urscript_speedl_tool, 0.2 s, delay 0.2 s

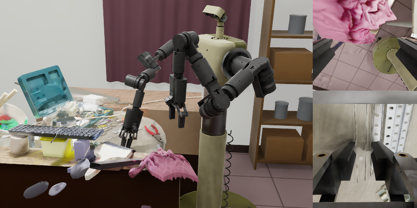R -164 835 1641, -27 94 -20, -75 -34 -57, 22. L 83 564 1311, -2 100 0, -35 -1 94, 78. Camera 857, 0 34 94, 100 0 0

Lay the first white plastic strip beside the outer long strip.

speedl(in_tool([0.006, 0.022, -0.070, 0.01, 0.01, 0.01]), a=5) # right
rq_move(174) # right
speedl(in_tool([0.000, 0.000, 0.000, 0.00, 0.00, 0.00]), a=5) # left
rq_move(0) # left
